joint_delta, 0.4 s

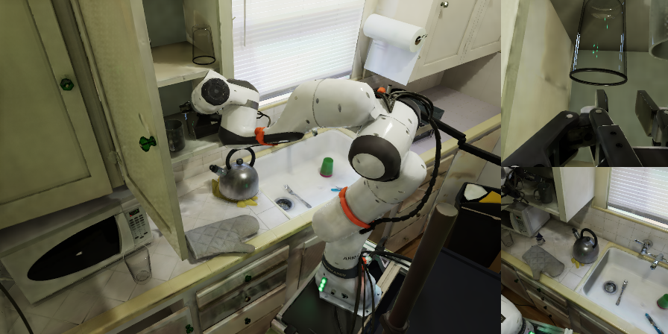R joints -18 -26 27 -130 -43 147 63, 590 52 547, 73 -41 -54, 44 90 -8, 32. Camera -250 738 1105, 52 -60 -61, -76 -66 0

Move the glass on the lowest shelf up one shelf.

R419573538534371590583499
